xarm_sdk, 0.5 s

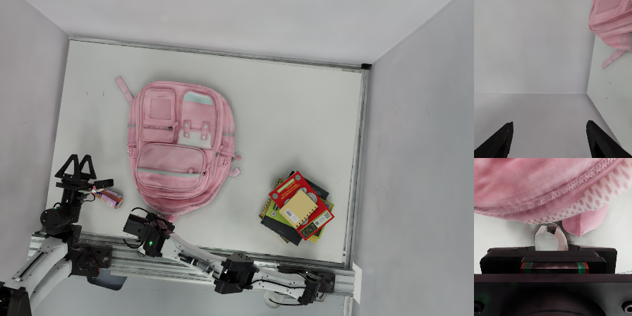R 138 151 19, -3 25 -97, -41 -89 -21, 39. L 344 361 207, 99 -10 3, 3 0 -100, 79. Camera 357 -126 1174, 4 1 -100, 10 -99 -1
right.set_servo_cartesian([137.6, 150.5, 18.5, -167.6, 7.3, -23.1])
right.set_gripper_position(349)
left.set_servo_cartesian([343.8, 361.0, 207.0, -88.2, 0.4, -95.5])
left.set_gripper_position(699)

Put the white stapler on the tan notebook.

right.set_servo_cartesian([135.7, 143.0, 35.4, -167.3, 7.4, -23.0])
right.set_gripper_position(318)
left.set_servo_cartesian([343.7, 360.9, 206.9, -88.1, 0.5, -95.5])
left.set_gripper_position(707)
